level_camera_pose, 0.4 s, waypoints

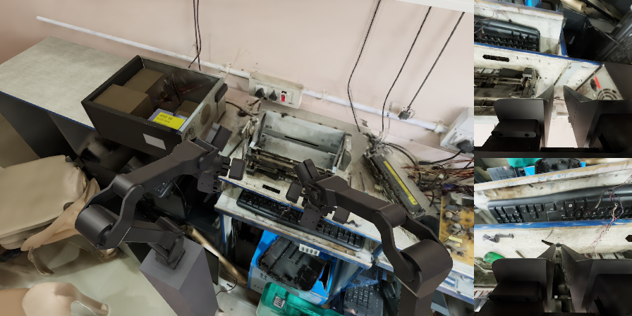R 254 809 463, 22 90 38, -87 1 49, 7. L -62 723 558, 15 82 54, -96 -1 28, 15. Camera 844, 0 78 63, 100 1 0
R563702366522590538413501549007 L485681389515582554404499528015

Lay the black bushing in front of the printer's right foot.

R564703366522590538413501549000 L484681389515583554404499528016
